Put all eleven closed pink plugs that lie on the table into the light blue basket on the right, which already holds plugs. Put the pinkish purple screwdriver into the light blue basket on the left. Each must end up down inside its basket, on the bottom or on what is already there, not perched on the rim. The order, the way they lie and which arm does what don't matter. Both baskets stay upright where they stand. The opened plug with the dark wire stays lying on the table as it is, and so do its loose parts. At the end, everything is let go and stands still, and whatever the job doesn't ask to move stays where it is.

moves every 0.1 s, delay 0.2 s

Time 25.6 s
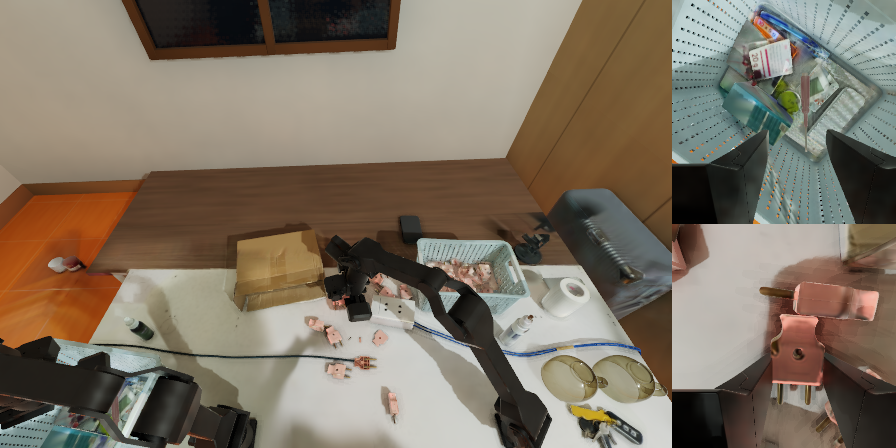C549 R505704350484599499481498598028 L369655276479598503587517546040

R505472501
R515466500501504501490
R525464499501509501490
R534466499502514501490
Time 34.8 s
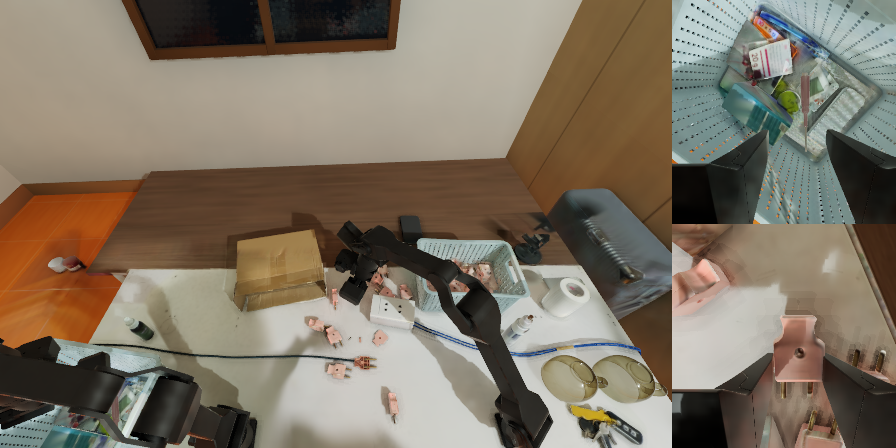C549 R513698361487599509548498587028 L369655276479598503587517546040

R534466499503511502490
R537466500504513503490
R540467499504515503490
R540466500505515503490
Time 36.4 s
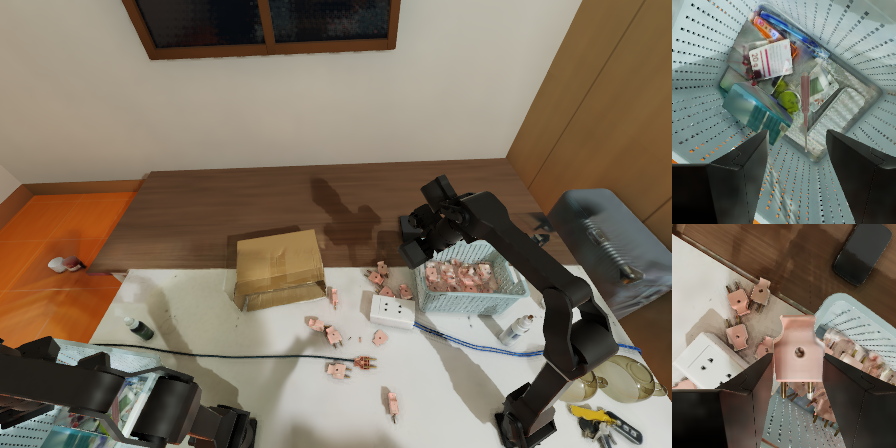C549 R555657361488594533586494551027 L369655276479598503587517546040

R511509504498505500490
R540530511494518500490
R574554512489533500490
R592567502487540500490
R586563491488538501490
R558543488492527501490
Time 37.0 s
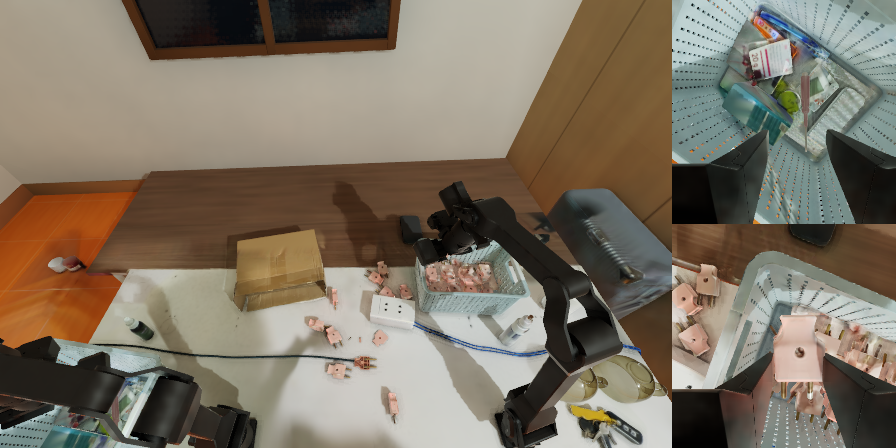C549 R574672364497597525597497523027 L369655276479598503587517546040

R524518493496512501490
R504504498
hold
hold
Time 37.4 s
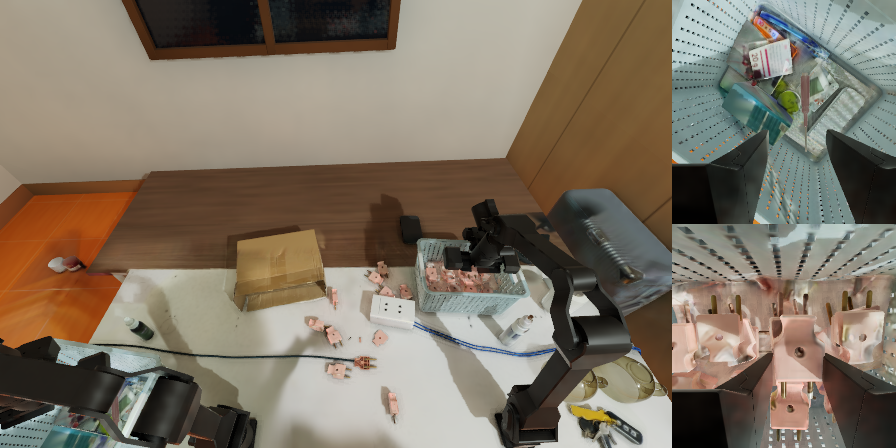C549 R594686361503599516600498492027 L369655276479598503587517546040

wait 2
R501503500
R500505500
R500505500500500499514
R500502500500500499513
R499499500500500500510
hold
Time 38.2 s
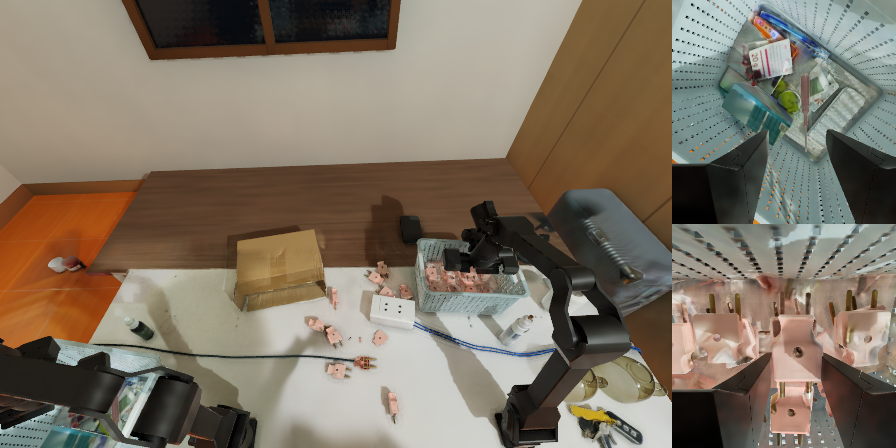C549 R594687361503599516600498492036 L369655276479598503587517546040

R497486501501498500500
R495475502501495499500
R488471504503489498500
R482474505504485497500
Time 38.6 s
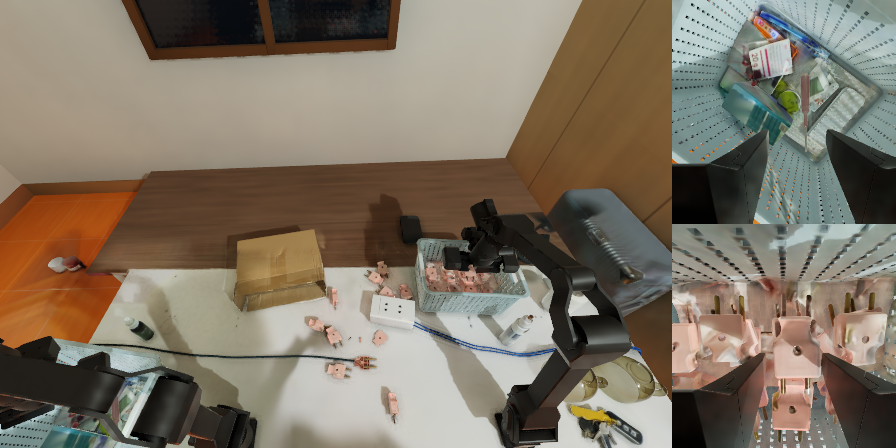C549 R593684362503599516600498494038 L369655276479598503587517546040

R478477506504482497538
R478479506504482497538
R478480506504482497524
R477481506504482497500
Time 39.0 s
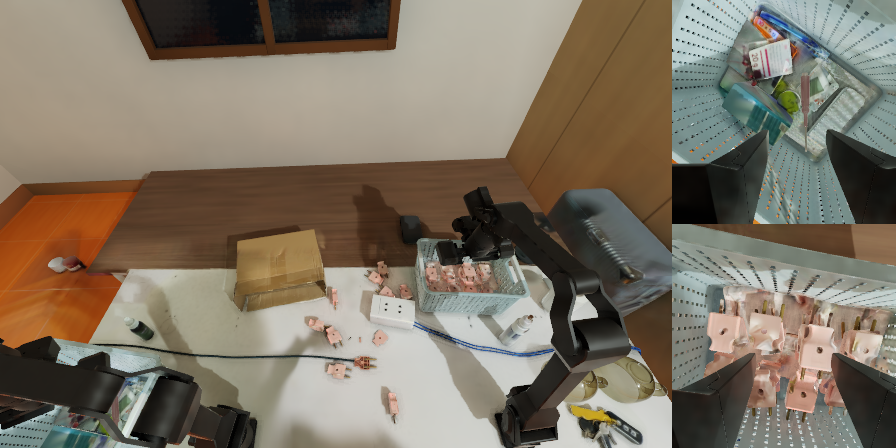C549 R586674364502598522599494515063 L369655276479598503587517546040

R476481506504482497500
R476482507504482497500
R476482506504482497500
R476481506505482497500
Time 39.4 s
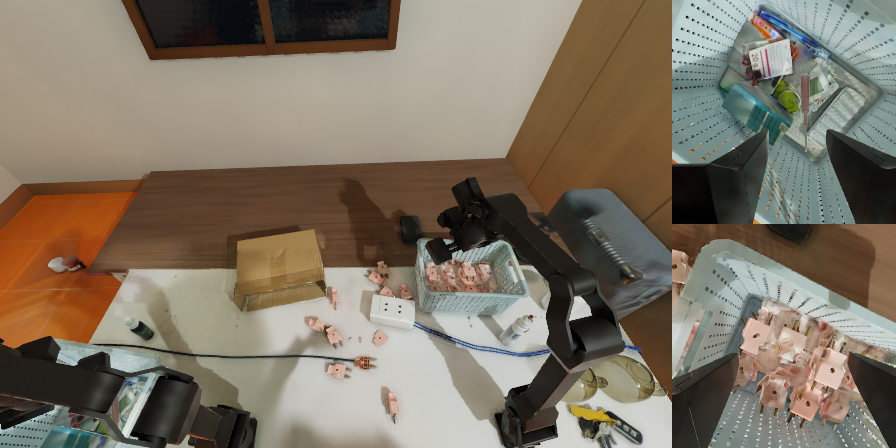C549 R577666367500596528592489538076 L369655276479598503587517546040

R476481506505483498500
R476481507505483498500
R476481507505482498500
R475481506505482497500
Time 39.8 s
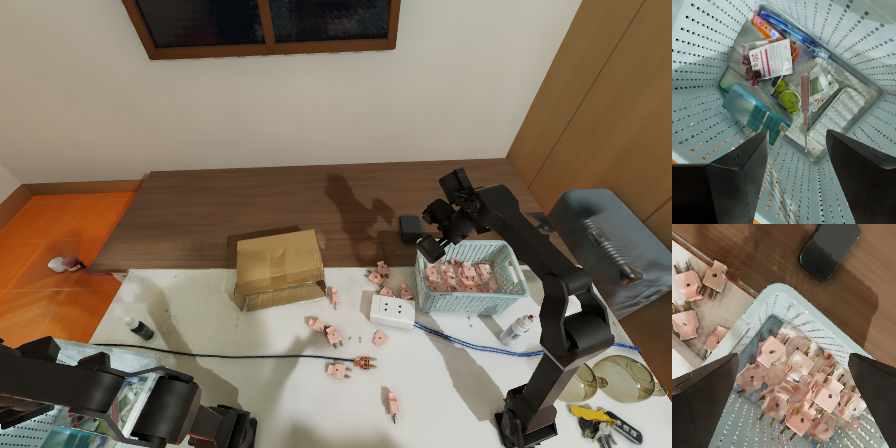C549 R567659370495594534579483558076 L369655276479598503587517546040

R476481507505483498500
R476481506505483498500
R486489503502490499500
R494496500501496500500
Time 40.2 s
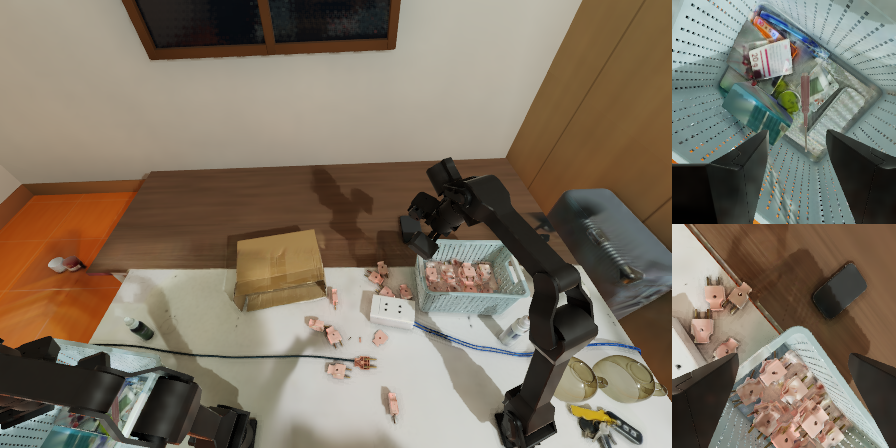C549 R557651372489592538562476575076 L369655276479598503587517546040

R500500500
hold
hold
hold
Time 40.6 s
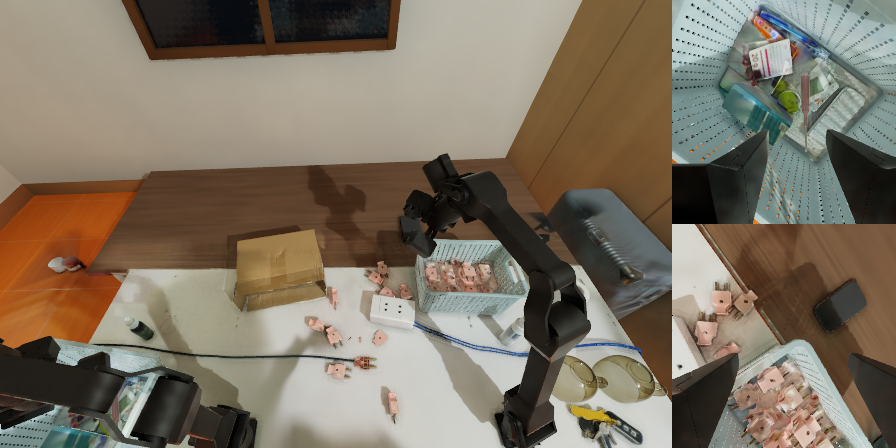C549 R555650373487591538557475578076 L369655276479598503587517546040

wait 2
R499503501499499499500
R494512504498494496500
R488523507496487494500
R484535509494481492500
R480543510493476490500
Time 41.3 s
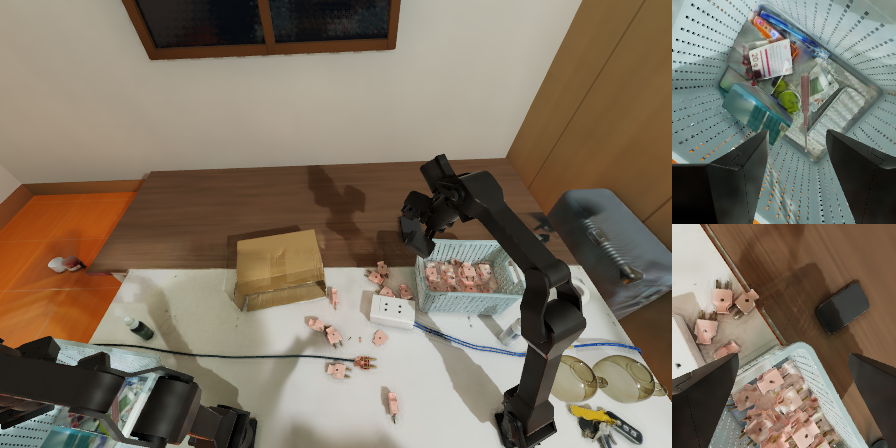C549 R554651373487592537555475580076 L369655276479598503587517546040

R478549509492473490500
R478553507491472490500
R480553504491473491500
R482550501492474492500
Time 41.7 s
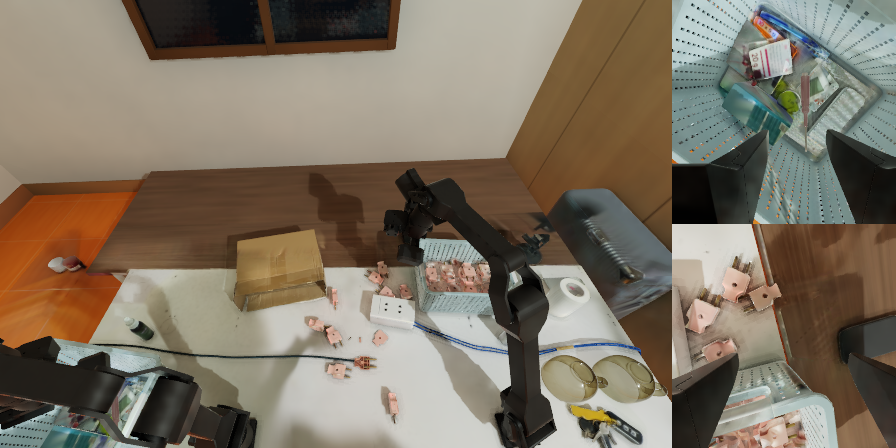C549 R545670378490597523519479596076 L369655276479598503587517546040

R484544499493477494500
R488534498494483496500
R493521498496490498500
R498508499498496499500
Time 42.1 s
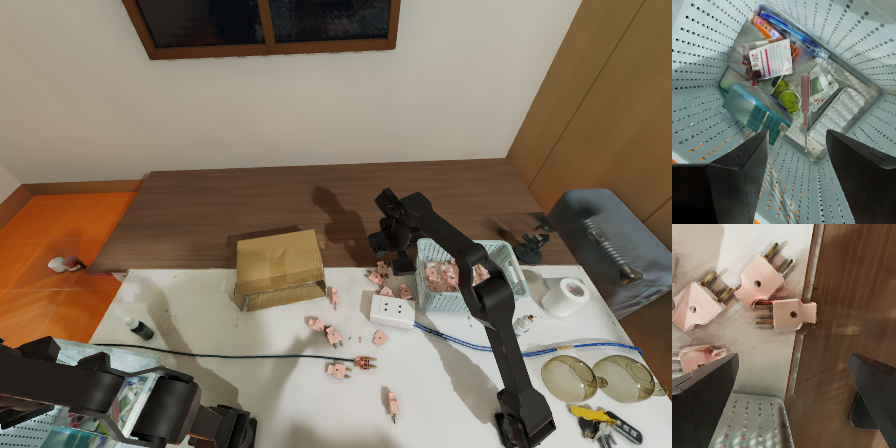C549 R538690378494599509483490598076 L369655276479598503587517546040

hold
hold
hold
hold
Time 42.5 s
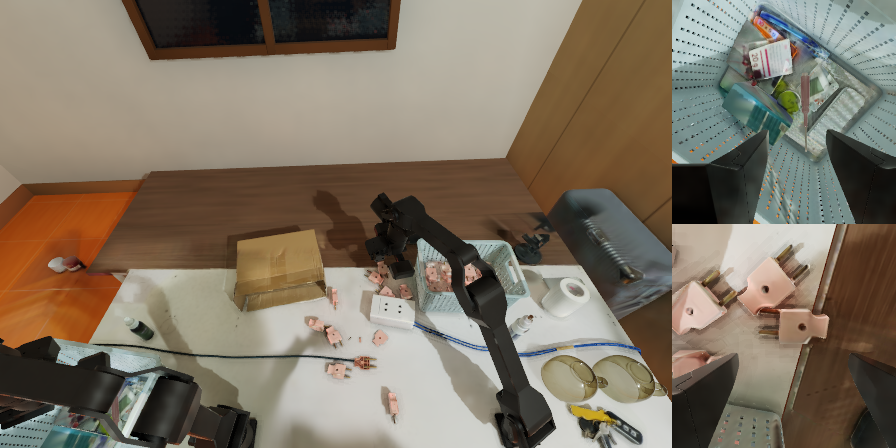C549 R537693377495600506477493597076 L369655276479598503587517546040

R498505500500504500500
R497510500500507501500
R498512501500506501500
R498512501
R498512501
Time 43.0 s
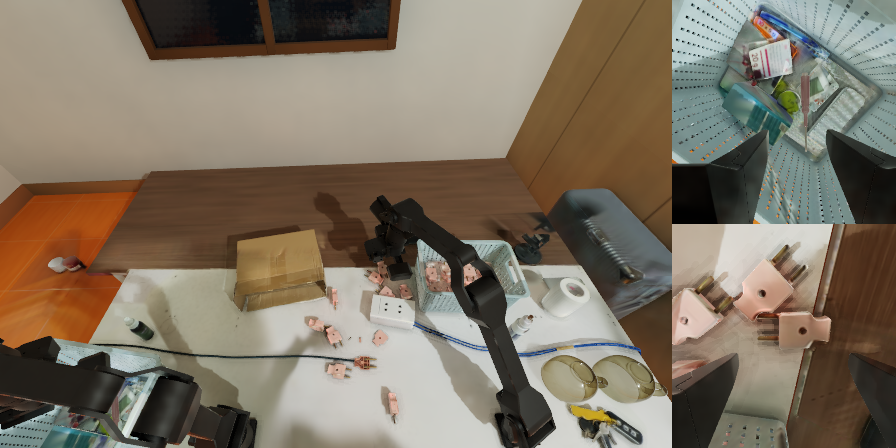C549 R536696377495600506483493598076 L369655276479598503587517546040

R498512501
R499512501
R499513501
R499509501500501500472
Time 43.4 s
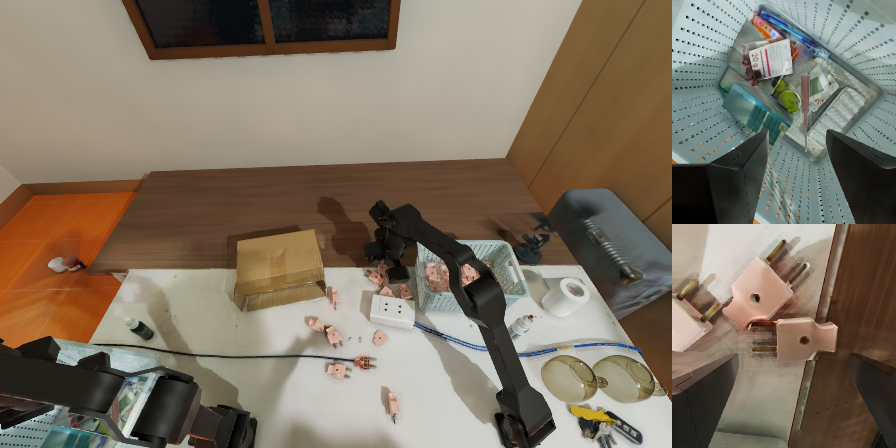C549 R536701377495600506484493598076 L369655276479598503587517546040

R499504501501501500472
R500501500500500500486
R500500501500500500495
R501499500500500500495
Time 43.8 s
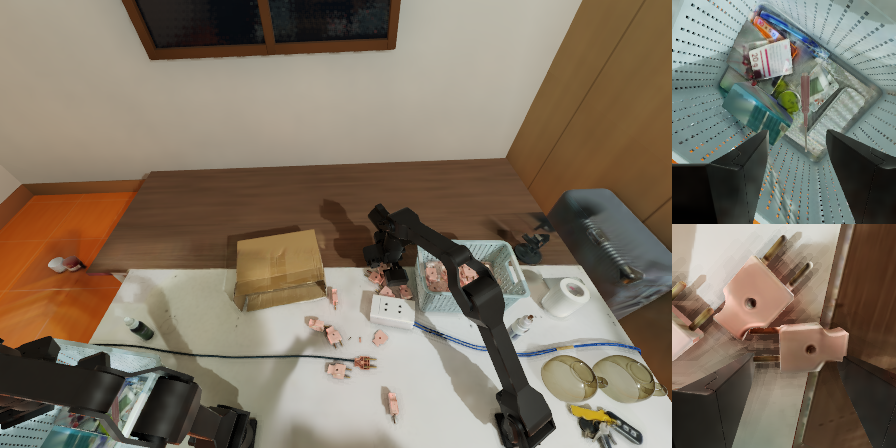C549 R536704378495600506485493599054 L369655276479598503587517546040

R500498500500500500495
R501493500500500500505
R501489500
R502481499
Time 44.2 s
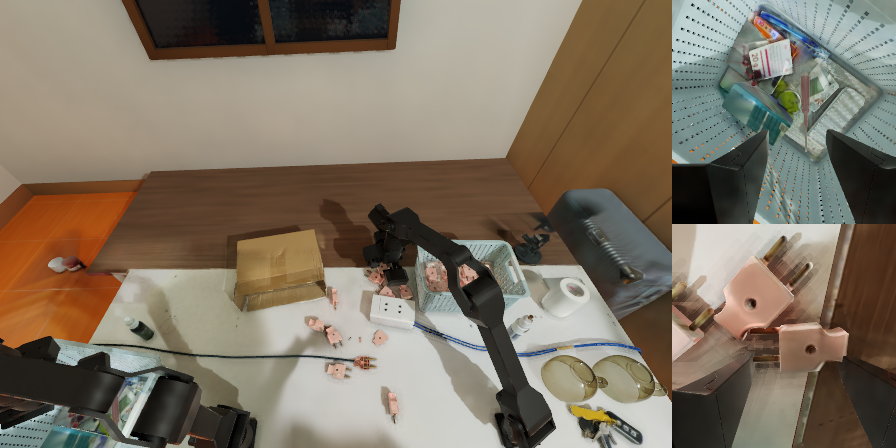C549 R536703378495600506485493599054 L369655276479598503587517546040

R502473499
R503464498501503501500
R503460497502506502500
R507462496502512502500
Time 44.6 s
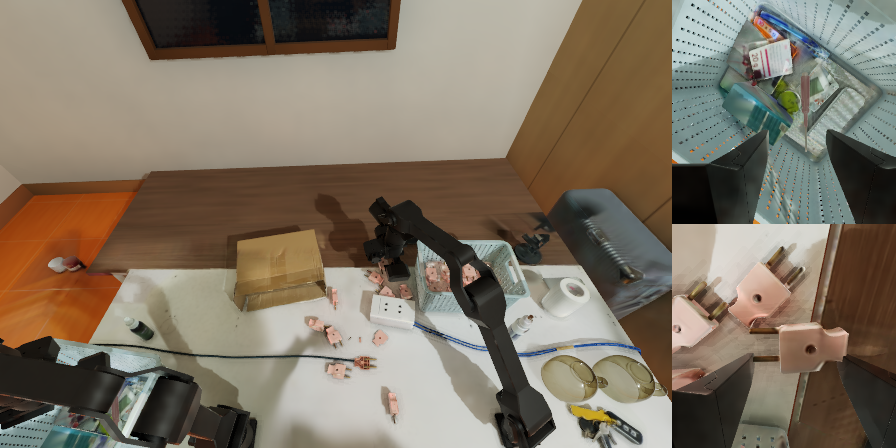C549 R536695377495600506485493599054 L369655276479598503587517546040

R508466495503516503500
R511471493503518504500
R514473492502518504500
R515474492502517504500
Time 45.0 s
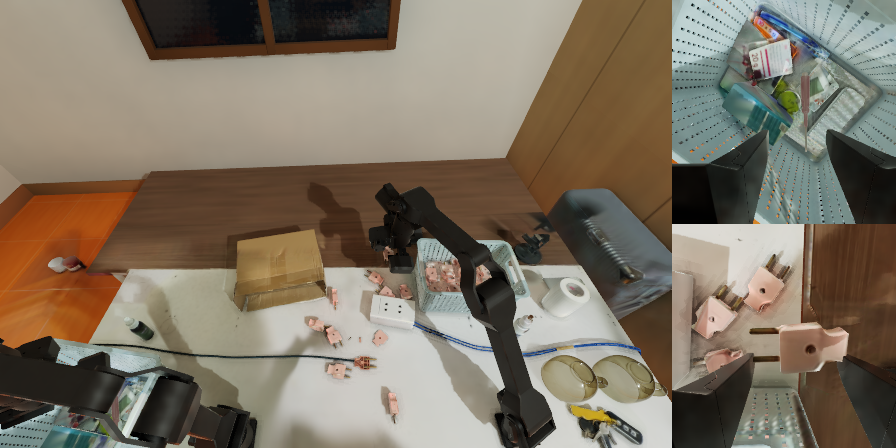C549 R539681375493599510502490599054 L369655276479598503587517546040

R517475491503518504500
R517477490503518504500
R518478491503518504500
R518478491502517503500
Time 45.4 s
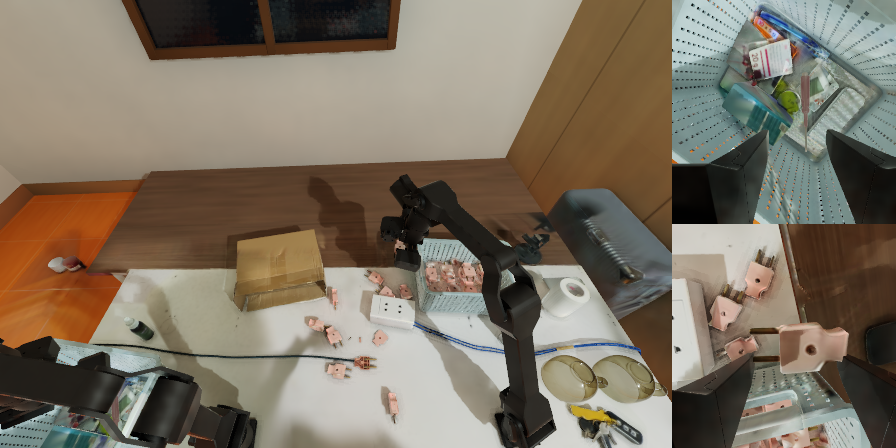C549 R546671372491598516527487595054 L369655276479598503587517546040

R518479491502517503500
R518479491503518503500
R518479490503517503500
R511488495502510502500
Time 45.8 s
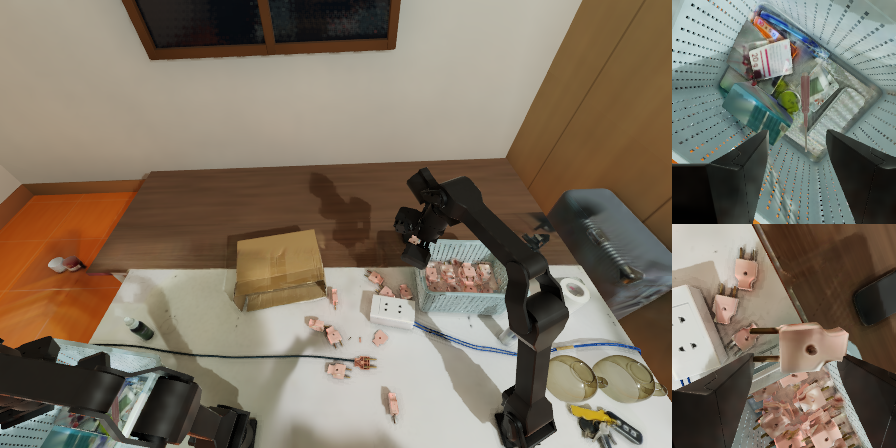C549 R553662368492597521550486585054 L369655276479598503587517546040

R504495499501504501500
hold
hold
hold
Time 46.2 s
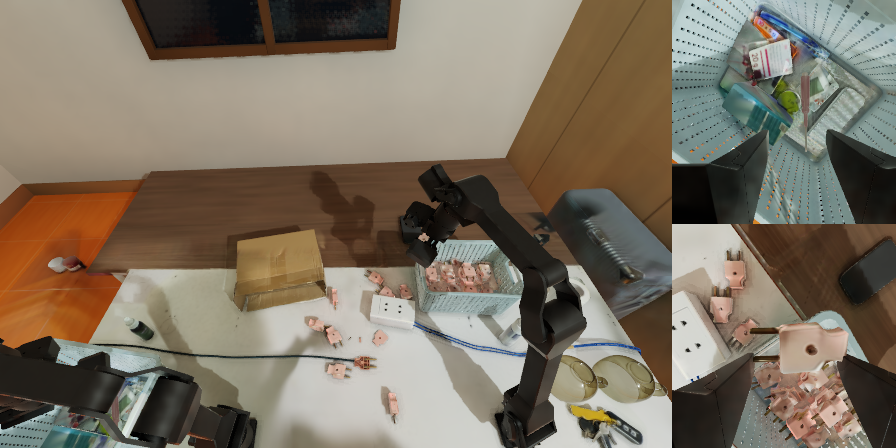C549 R557658366492597524561485578054 L369655276479598503587517546040

hold
R504502499499503500500
R515511498497511501500
R530522493494522502500
R542531488492533503500
R548536482491539503500
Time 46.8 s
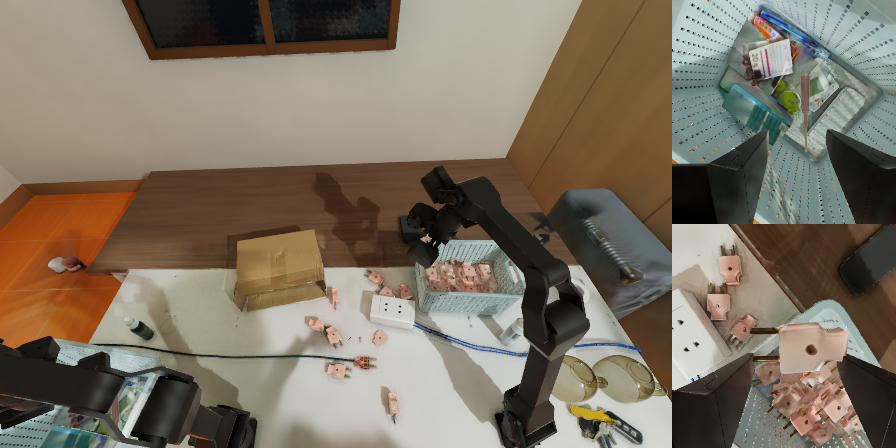C549 R561660366494597522568488572054 L369655276479598503587517546040

R550539476491541503500
R548539471491541503500
R541535469492537502500
R529527473494529501500
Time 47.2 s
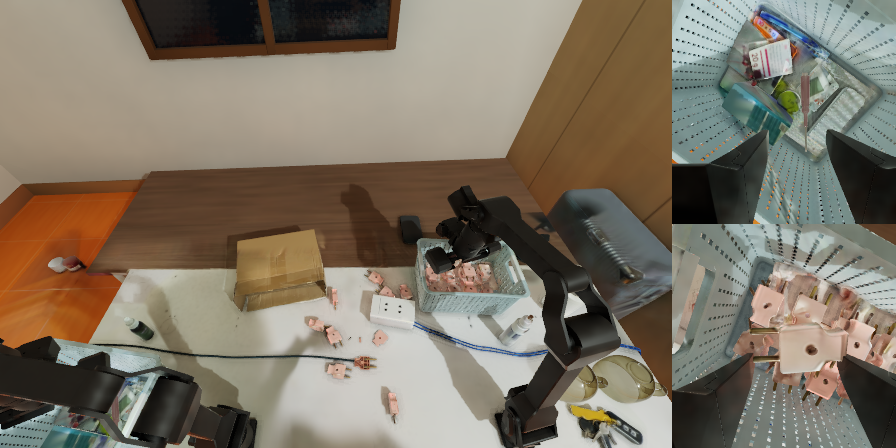C549 R580674357500599511596496528054 L369655276479598503587517546040

R517518482496518501500
R507506493499508501500
R501501498
R499499500
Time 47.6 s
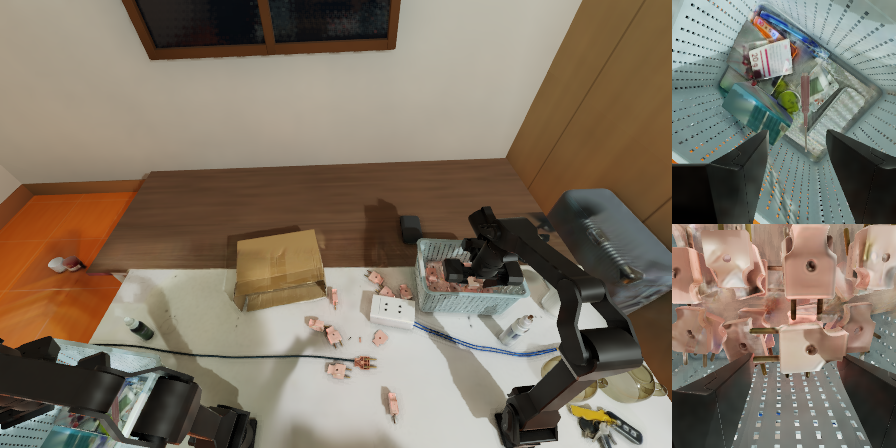C549 R591684348502600503600498493054 L369655276479598503587517546040

hold
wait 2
R499506500
R500512500
R500509500500500500515
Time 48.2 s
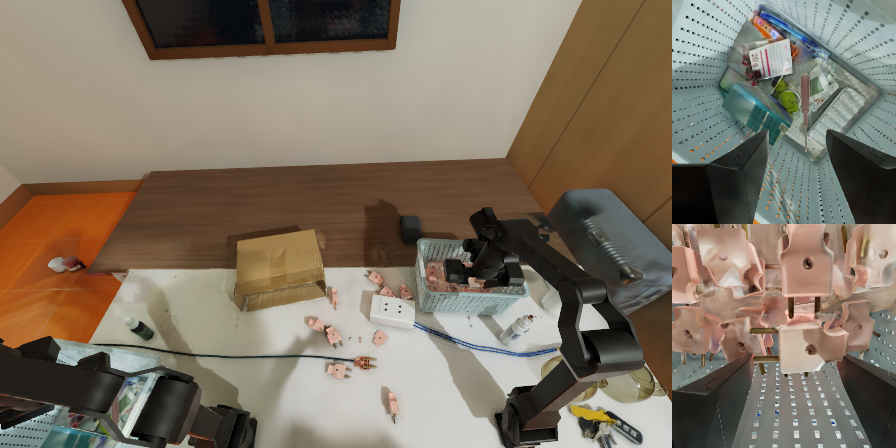C549 R591684348502600504600498492054 L369655276479598503587517546040

R500502500500500500515
R500499500500500500511
hold
R497485501501499500500
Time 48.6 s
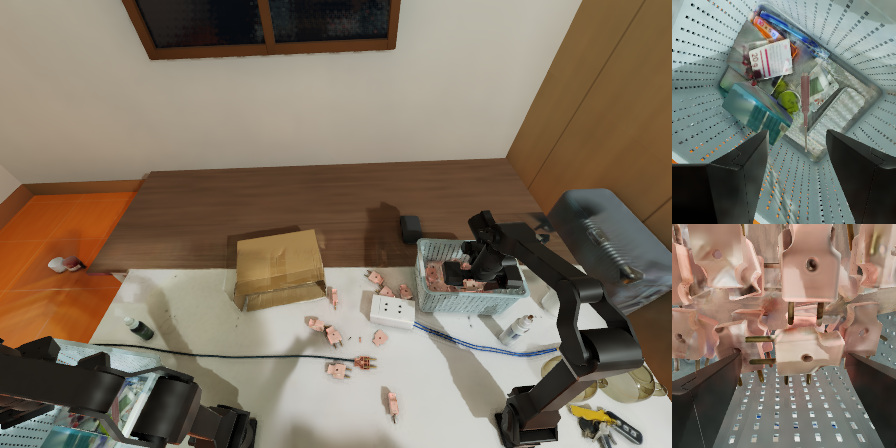C549 R591687348502600504600498492070 L369655276479598503587517546040

R493473502501497500500
R481464508505493500500
R471464509507490501500
R462464514510488502477
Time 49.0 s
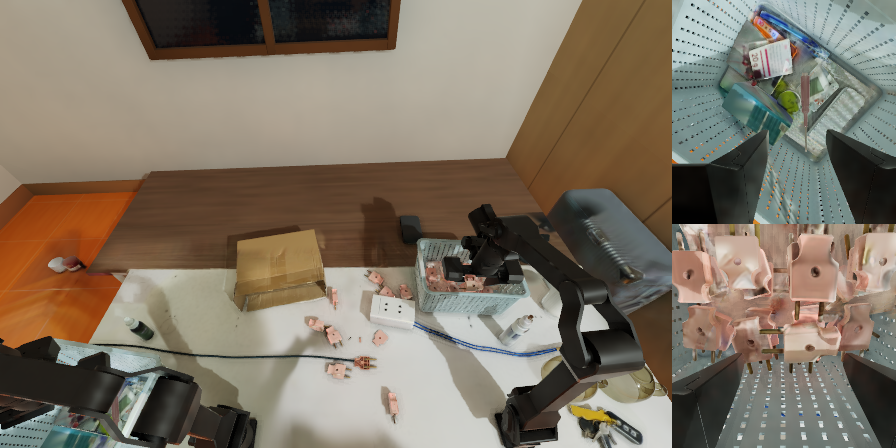C549 R589680349502600505600498495069 L369655276479598503587517546040

R459465514509488502477
R457466515509488502489
R458467515509488502510
R461469514509490503500
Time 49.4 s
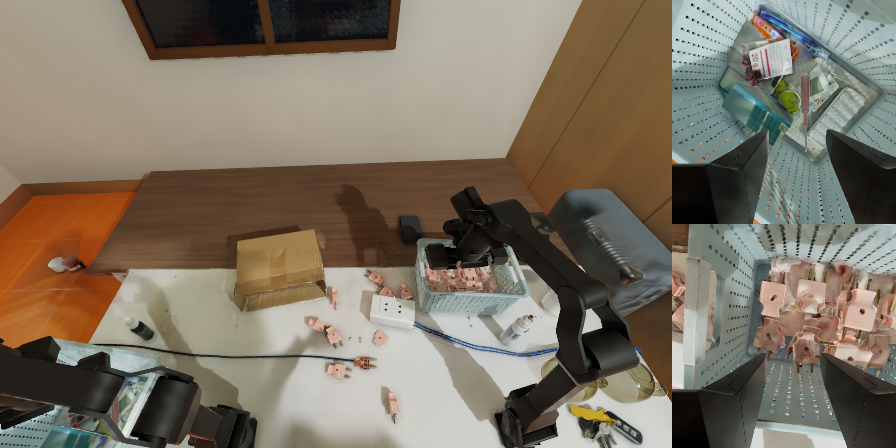C549 R574666354497598518599501512043 L369655276479598503587517546040

R464471513508491503500
R470475511506493502500
R473479510505494502500
R485488506503497501500
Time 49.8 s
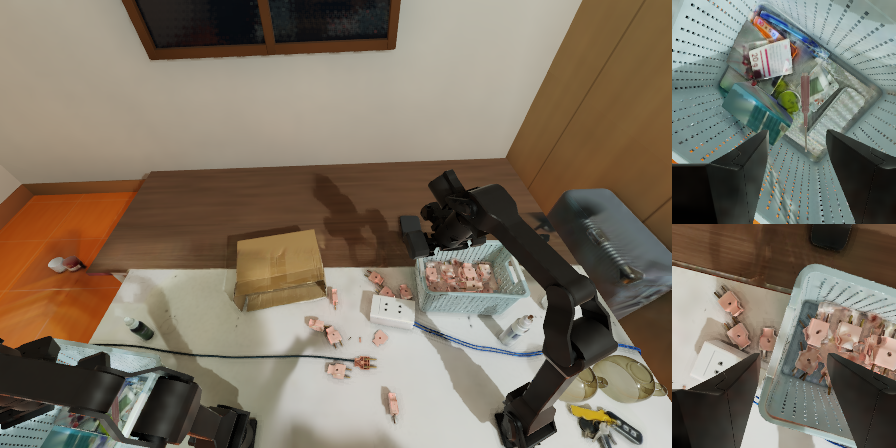C549 R558654359490596528597502526046 L369655276479598503587517546040

R495496502
hold
hold
hold
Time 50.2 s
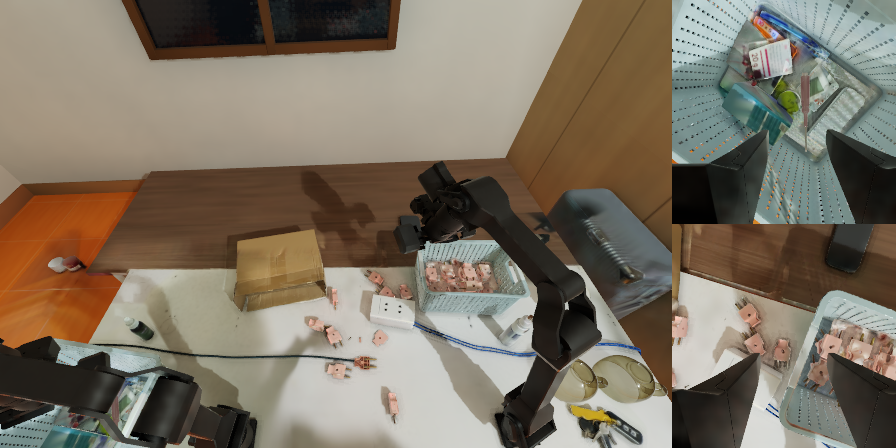C549 R553650361488595530595503530046 L369655276479598503587517546040

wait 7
R497504502500498500500
R489515508498492497500
R478530514495485494500
R468544518493478491500
R463555518492474491500
R462562515491472491500
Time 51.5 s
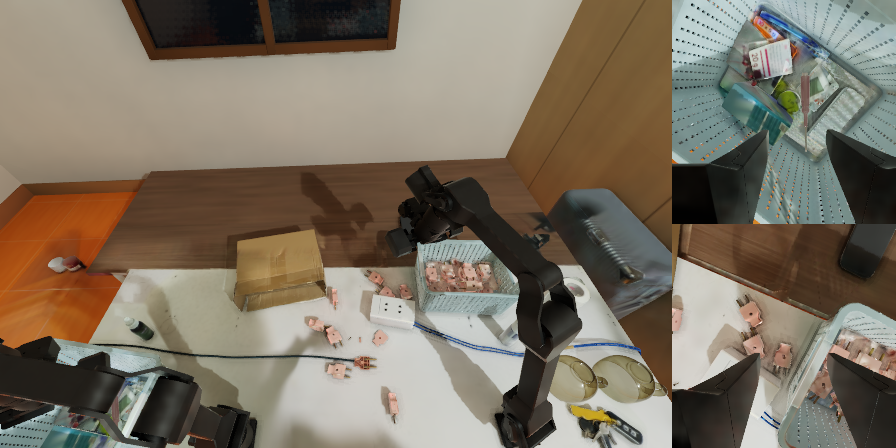C549 R547658365489596525590499543046 L369655276479598503587517546040

R463565510491472491500
R468559505493475493500
R476548501494480495500
R485531500496488497500
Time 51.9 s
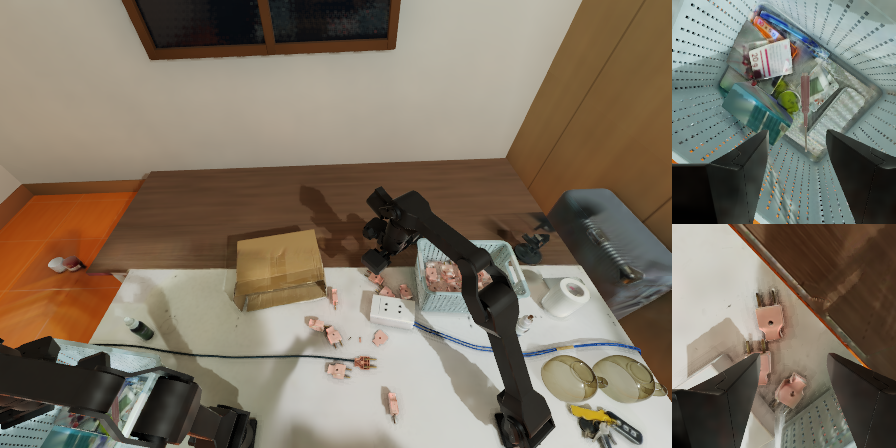C549 R532683370495599510568496573046 L369655276479598503587517546040

R495512501498495499500
R499502500
hold
hold
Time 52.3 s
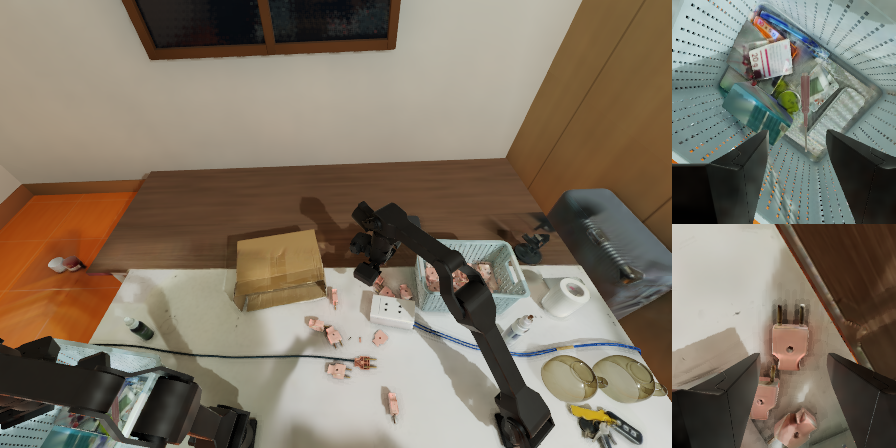C549 R527694370498600504556498583046 L369655276479598503587517546040

hold
R498505500501502500500
R498509500501503500500
R499512500
R499512500
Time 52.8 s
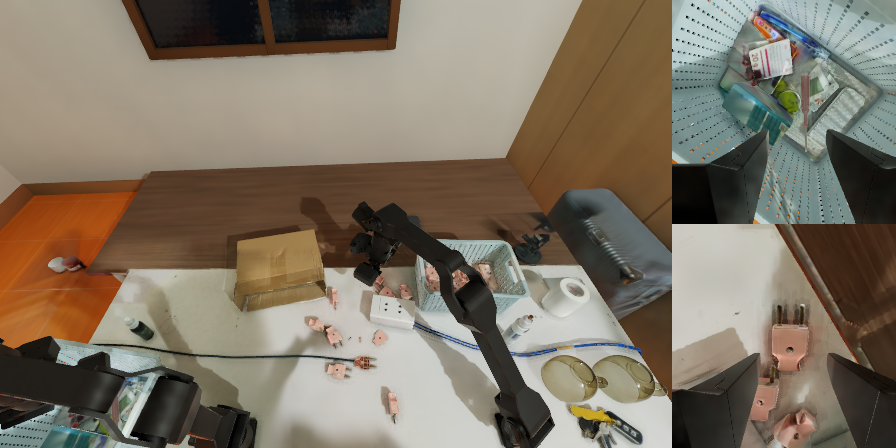C549 R527695370497600504557498582046 L369655276479598503587517546040

R499512501
R499513500
R500514500
R500513500
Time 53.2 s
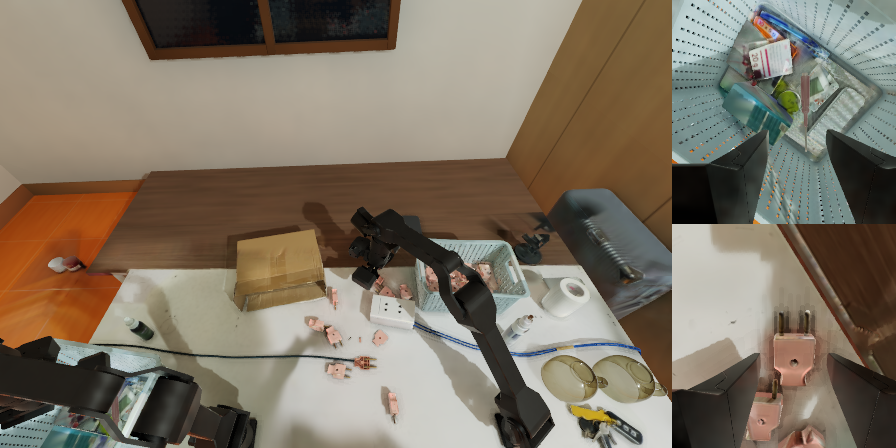C549 R526699370497600505558498582046 L369655276479598503587517546040

R500509500499501500473
R500506500499501500473
R500503501500501500486
R500502500500500499492
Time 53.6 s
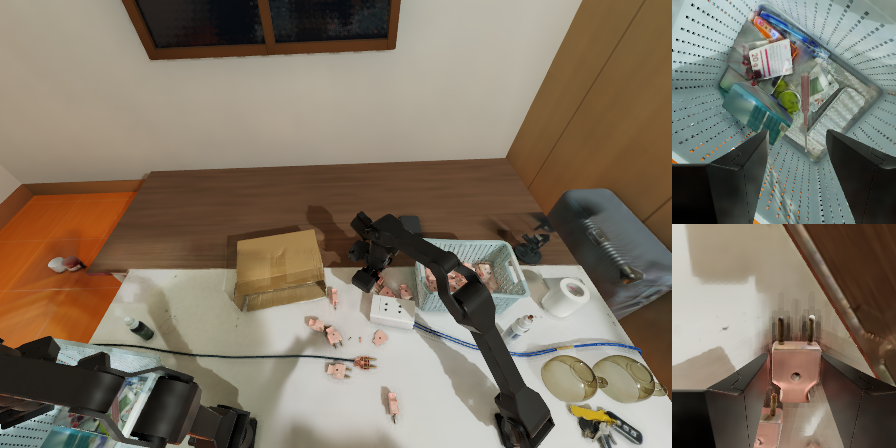C549 R526703370497600504558498582030 L369655276479598503587517546040

R500500500500500499492
R501499500500500500492
R501494499
R501491499
